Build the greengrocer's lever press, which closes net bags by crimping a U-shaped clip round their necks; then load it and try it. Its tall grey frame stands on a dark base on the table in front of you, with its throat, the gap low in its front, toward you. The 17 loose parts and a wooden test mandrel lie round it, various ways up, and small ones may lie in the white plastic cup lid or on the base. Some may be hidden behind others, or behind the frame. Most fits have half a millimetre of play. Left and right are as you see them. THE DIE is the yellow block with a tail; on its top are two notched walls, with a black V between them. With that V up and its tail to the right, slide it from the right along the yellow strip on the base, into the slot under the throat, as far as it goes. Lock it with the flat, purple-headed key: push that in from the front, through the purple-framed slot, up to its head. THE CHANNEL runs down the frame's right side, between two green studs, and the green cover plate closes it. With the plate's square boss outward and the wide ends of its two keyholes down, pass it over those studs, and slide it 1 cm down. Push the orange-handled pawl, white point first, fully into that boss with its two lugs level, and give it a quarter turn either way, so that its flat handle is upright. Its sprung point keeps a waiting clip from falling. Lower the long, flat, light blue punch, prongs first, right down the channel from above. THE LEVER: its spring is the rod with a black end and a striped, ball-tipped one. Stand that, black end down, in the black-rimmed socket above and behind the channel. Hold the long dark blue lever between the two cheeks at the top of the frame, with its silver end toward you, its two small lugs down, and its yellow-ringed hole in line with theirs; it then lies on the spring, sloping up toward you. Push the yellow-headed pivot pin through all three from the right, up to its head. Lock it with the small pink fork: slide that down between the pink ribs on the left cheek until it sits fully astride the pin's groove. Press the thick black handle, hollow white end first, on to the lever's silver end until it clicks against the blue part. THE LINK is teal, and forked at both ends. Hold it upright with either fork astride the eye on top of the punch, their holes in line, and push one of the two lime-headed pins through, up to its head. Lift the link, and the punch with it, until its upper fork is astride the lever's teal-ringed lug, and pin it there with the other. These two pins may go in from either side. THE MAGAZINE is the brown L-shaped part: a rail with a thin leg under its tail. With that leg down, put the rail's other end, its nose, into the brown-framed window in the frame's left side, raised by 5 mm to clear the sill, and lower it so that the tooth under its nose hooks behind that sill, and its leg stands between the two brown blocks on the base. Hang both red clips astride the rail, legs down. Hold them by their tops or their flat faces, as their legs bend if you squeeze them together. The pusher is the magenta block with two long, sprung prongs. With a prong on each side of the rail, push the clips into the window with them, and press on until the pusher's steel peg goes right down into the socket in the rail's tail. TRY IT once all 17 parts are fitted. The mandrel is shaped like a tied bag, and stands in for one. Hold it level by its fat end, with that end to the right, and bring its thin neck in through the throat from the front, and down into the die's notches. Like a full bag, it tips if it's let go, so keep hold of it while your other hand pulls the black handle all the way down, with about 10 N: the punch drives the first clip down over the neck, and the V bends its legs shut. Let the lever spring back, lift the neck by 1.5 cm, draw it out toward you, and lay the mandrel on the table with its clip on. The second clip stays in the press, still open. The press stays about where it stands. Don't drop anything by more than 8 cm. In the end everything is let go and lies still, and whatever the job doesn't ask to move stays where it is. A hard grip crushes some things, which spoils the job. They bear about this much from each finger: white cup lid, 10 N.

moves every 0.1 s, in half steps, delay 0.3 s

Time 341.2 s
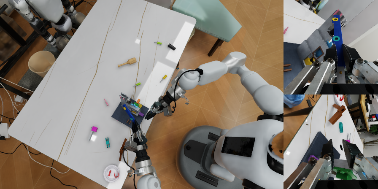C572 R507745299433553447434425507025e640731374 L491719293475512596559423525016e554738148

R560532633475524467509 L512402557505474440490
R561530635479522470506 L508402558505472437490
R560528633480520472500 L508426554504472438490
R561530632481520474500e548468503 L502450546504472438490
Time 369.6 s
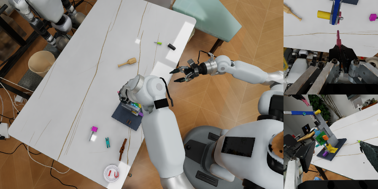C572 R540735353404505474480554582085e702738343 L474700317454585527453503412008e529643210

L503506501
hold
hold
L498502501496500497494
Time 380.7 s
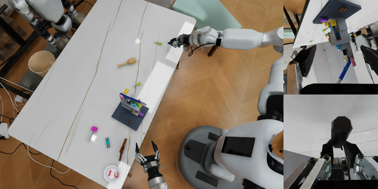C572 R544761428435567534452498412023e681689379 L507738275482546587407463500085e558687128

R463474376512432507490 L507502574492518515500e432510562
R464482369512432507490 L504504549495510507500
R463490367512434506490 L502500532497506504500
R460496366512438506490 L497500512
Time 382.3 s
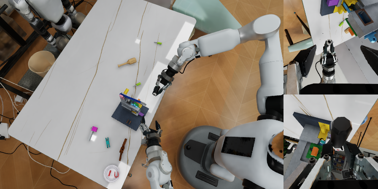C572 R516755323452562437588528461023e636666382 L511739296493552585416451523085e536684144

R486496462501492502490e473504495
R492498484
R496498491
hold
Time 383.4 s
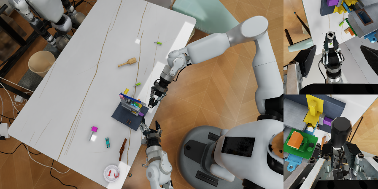C572 R512755312457562434590529469023e626665380 L511739296493552585416451523085e537684144

R506484513493506499490 L494498483502498499500
R513468523488512497490 L491498467503494496500
R537444553472526492490 L481496429506484488500
R558426570456536488490 L479492401511476481500
R570426575443542487490 L472492382516462474500
R574424558435540489490 L475492379520456468500
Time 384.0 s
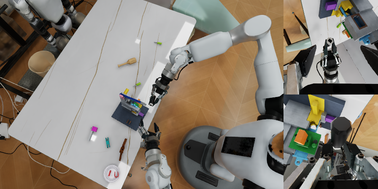C572 R515747316453556432588522457023e636668382 L508738289490550586413454517085e544685137

R572424539429532492490 L477494382518458469500
R562420523428528497490 L473494389517462472500
R548420512426524502490 L478496408513472481500
R543420506425520505490 L482498426509482487500
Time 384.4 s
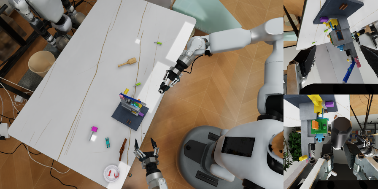C572 R528730330435527428572488431023e663678383 L500736263473543586405473484085e566689122

R533418504425514510490 L491496453505492493500e540486490
R528414507424514512490 L490498465503494496500e524482495
R521420507424510512490 L497500484
R518420509425508514490 L499500494
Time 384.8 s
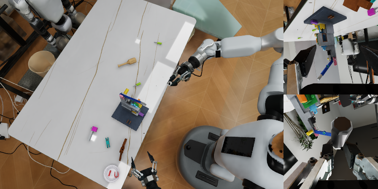C572 R536709333424484437562453437023e678687380 L496735248465540585406485468085e581690117

R510430511424504512490
R506434513422502513490
R497448512425498510490
R492454511424496508490
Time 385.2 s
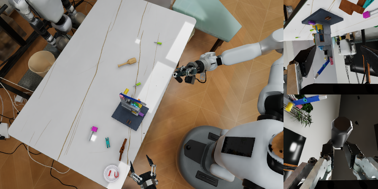C572 R539690339424446464565431466023e674686381 L496735246464540584407485467085e584688116

R479464501422492504490
R469476491423488501490
R454490469425482492490
R443500450427476486490e427536500
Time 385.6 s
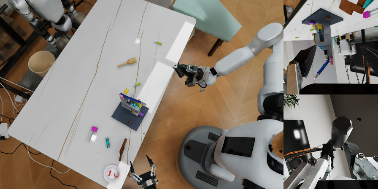C572 R536680345428431500569428508023e656685385 L496735246464540584407486467085e584688116

R438508412434468478490e431538495
R433518388441462470490
R443520368458462467490
R454522362471462467490
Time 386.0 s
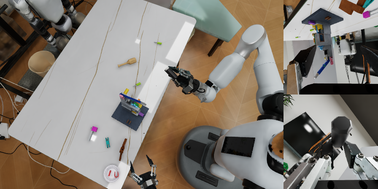C572 R521683335416450522552439559023e636688385 L496735246464540584407486467085e584688116

R463526373484466468490
R471528385493472468490
R480524425501482475490
R485514460506490484490e487494495
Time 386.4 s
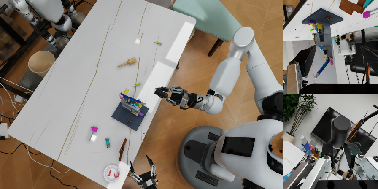C572 R510691309403478507519443580023e625688383 L496735246464540584407486467085e584688116

R480514496504498494490e497502499
R478512509
R486510509
R495504503
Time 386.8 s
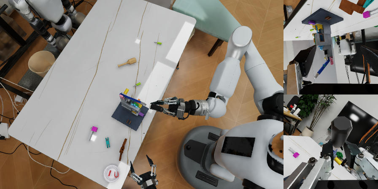C572 R507694301401487501508440579023e621686382 L496735246464540584407486467085e584688116

hold
hold
hold
hold
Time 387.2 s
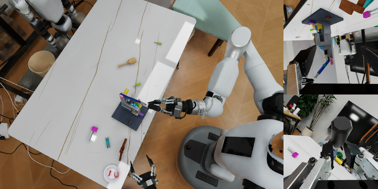C572 R505696302401488501508440579023e620687382 L496735246464540584407486467085e584688116

R500500500501500497490
R498502501500502496490
R496500502500504496490
R494502501
R493504503
R493504508
R494506505
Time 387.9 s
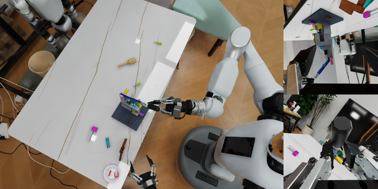C572 R504696302401490502508439579023e619686381 L496735246464540584407486467085e584688116

R494510505
R494510505
R493508503
R492504502
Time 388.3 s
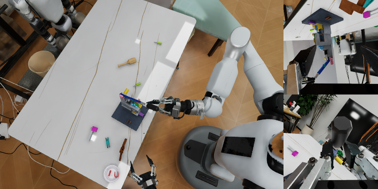C572 R503697303401489502508439579023e619686381 L496735246464540584407486467085e584688116

R491504504
R492504506
R494506510
R495506509
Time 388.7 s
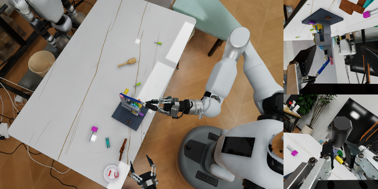C572 R501697304401490502508439579023e619687381 L496735246464540584407486467085e584688116

R494510512
R493510508
R493510508
R493508503
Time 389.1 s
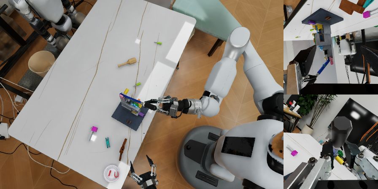C572 R500698304401489502508439579023e619687381 L496735246464540584407486467085e584688116

R490508503
R491506504
R492506506
R495504507
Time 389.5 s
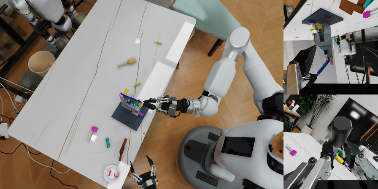C572 R499699305401489502508439579023e619687381 L496735246464540584407486467085e584688116

R495506509
R497506508
R499506507
R498506505
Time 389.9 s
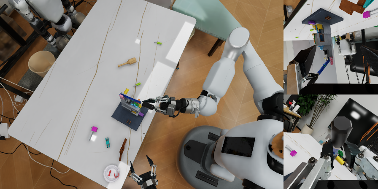C572 R498699305401489502508439579023e619687381 L496735246464540584407486467085e584688116

R495506504
R495506504
R497504504
R498504501
R498504501
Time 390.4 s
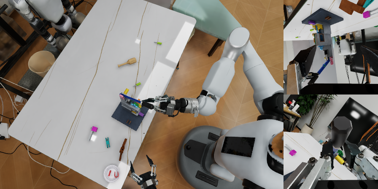C572 R498699306401490503508439579023e619687381 L496735246464540584407486467085e584688116

R495504503
R493506503
R500500500
R500500500
hold
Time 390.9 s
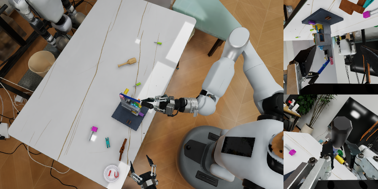C572 R497700306401490502508439579023e619687381 L496735246464540584407486467085e584688116

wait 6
R500500500500500500514
R500500500500500500509
R500500500500500500507
hold
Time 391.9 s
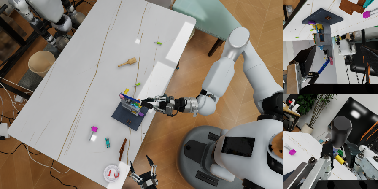C572 R497700306401490503508439579023e619687381 L496735246464540584407486467085e584688116

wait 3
R520502499 L482510504496500497491
R538504500 L465518510494500496491
R555526513478498500500 L426530518482502491485
R563546525453498498500 L394540520473502486489
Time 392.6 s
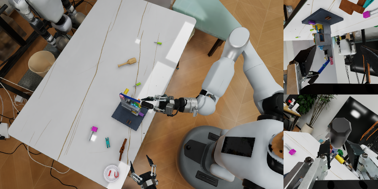C572 R498700306401490502508439579031e621688382 L495736246464541584407486467083e579688117

R539572550434498496511 L366536520467502482484
R512580563425496496511e556510511 L358540513458500478489
R499576580422500495518e550492507 L356540518456500477484
R496558580422500495513 L364546521457500476489e356486643
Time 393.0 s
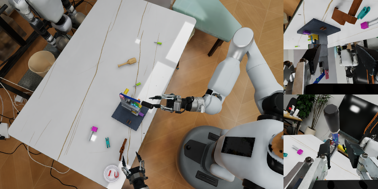C572 R508707311400491503506466594034e630691384 L479745251473560576404491473065e558688128

R502542572423498497519 L397558521467496482484e396490625
R508532572424500499513 L431562522476494487489
R517520563428500497519 L468554516486498494493
R524512555430500498513e572488497 L481532516
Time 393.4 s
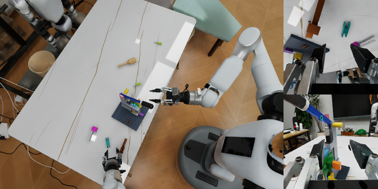C572 R508722326400497504503525597055e642692385 L455755258486582556403499476046e532687149

R531504547436500500519e571486495 L489518501
R534502539442498499513 L499508503e495476509
R540502536446498499508 Le497468508
R542504533449498500500 L497498499
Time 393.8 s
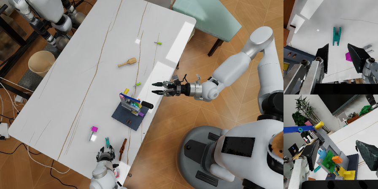C572 R514726337400502503504574567080e659691384 L451763260488585550403501476040e525685160

R546508531453500498500
R547510533455500499500
R556514533455498499500 Le498476510
R563524539454498498500 Le498470510
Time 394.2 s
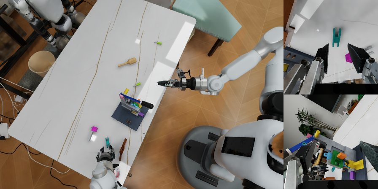C572 R521728343400504501504592539084e673689381 L451763260487586550403500475040e525682160

R566530544462500499500 L496498497
R563532543468502498500e580510455
R547528533479502497500e565520460
R530514526487502500500 Le498472510
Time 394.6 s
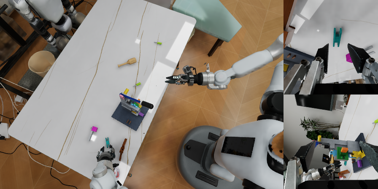C572 R533731349400503497503600508084e688687375 L451763260488586550403500476040e525680161

R513508514494500501500 Le498472510
R504504509 L496498497
hold
hold
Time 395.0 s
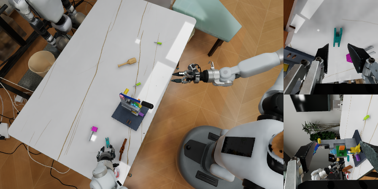C572 R540735354400504497505600496084e698688369 L451763260488586550403500476040e525678162

hold
hold
hold
hold
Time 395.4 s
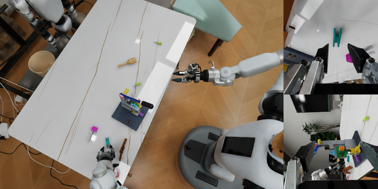C572 R540736354400504497505600496084e698688369 L451764260488586550403501476040e525677162

hold
hold
L500516509497500504500
L500532518493498508500
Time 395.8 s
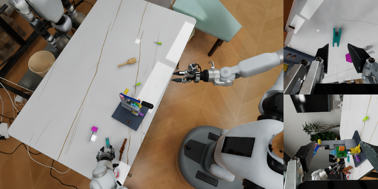C572 R540736354400504497504600496084e698688369 L450764260487586550403499475040e525677163

L506542526493500503500
L506540526e486496531
L496530515e490490525
L493524503
L496510502501500502461
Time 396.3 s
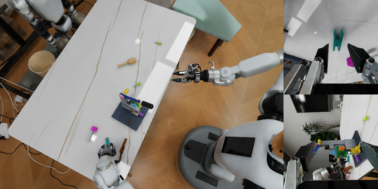C572 R540736354400504497504600496084e698688369 L451770265485587547403497475040e523678166

L500506500500500500461
L504504498499500498474
L502502499500500500485
L502502499500500500485
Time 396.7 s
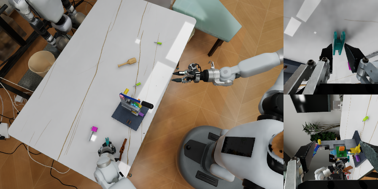C572 R540736354400504497504600496084e698688369 L450773266484587547403495475017e522677169

L504504498500500500485
L504502498
L504502498
hold
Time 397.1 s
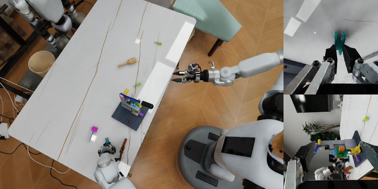C572 R540736354400504497504600496084e698688369 L449773265484587547403495475017e522677169

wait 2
R499510516504500498491 L500484500
R499522529507500497491 L500464500
R497546563519500493483 L510422511514494511490
R497564590527500491488 L518390520531486523490e547484413
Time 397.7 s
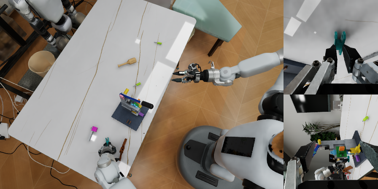C572 R540737356400505497505600497080e697688370 L450772265484587547403496475017e524676165

R499574618536500487482 L561390544543482530490e564508389
R503576625543500484488e481508511 L595402568549482537490
R506566637550502480482e488510508 L628424582552484535490
R509556640555500480488 L632436585552484535490
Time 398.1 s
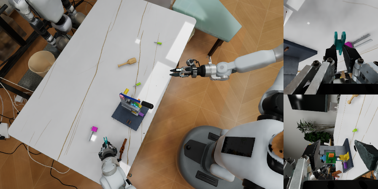C572 R540748370401511497511598514063e694688372 L451753267465573559409487462017e530677155

R516540643558500481482 L631450583550484534490
R521532645560500478488 L623456581550482534490
R527522644564500476492 L617470577549482532490e434584589
R531512643568500476500 L609478574546484531490e431612624
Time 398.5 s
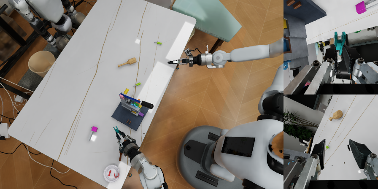C572 R542760396403525502523583551043e691689374 L472738282438533571422480441017e534687147

R523512626570500475500 L589480570549480532490
R511514610570498475500 L573478569553478537490
R483516566548498484500 L535482563550478534490e511660643
R465520539527500491500 L498480556546478531490e549662607
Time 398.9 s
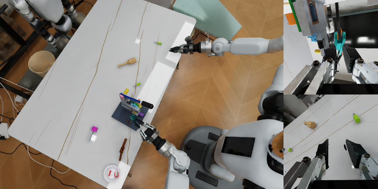C572 R548765424409538517534543583036e688689375 L494729297425489565436486424017e526707167

R469518515512500497500 L460478537530480521490
R484512512 L445480529514488511490
R496508511 L451472517508494507490e517530507
R495504504 L468476517e522536496
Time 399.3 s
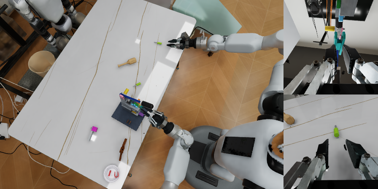C572 R542767433412540525535519592036e682688378 L498725309424455547448500415017e527732191

R499502503 L482494504
L492494502
L499496503
L499496503
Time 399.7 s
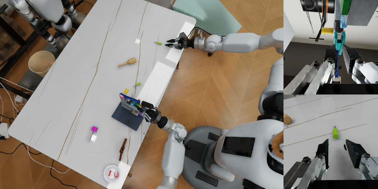C572 R541769434412540526536519591036e679688380 L491721311424451543450501413017e530738194

L499496503
L499496503
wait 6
R490504503507498497500
R482510504515496495500
R470514501522494494500
R468518502526494494500
R470516503516496497500
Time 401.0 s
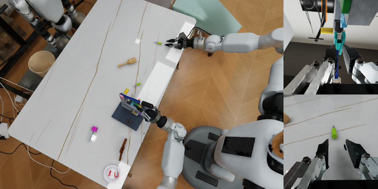C572 R539769435413540527535514593036e677688380 L491721312424451543450501413017e530738194

R476514505
R482510509
R484508508
R491504504500500500465
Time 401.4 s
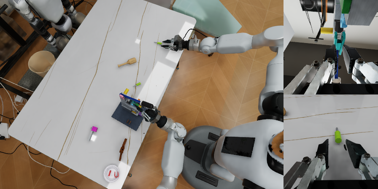C572 R533772436413539530533502594036e669688383 L491721312424451543450501413017e530738194

R496502502500500500465
R499500498500500500476
R498500496500498500489
R498500496500498500489
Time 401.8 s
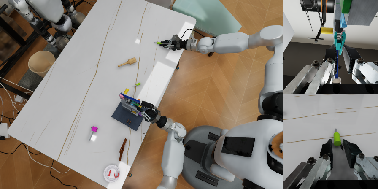C572 R531773437413539530533502594012e667688383 L491721312424451543450501413017e530738194

R499500498500500500489
hold
hold
hold
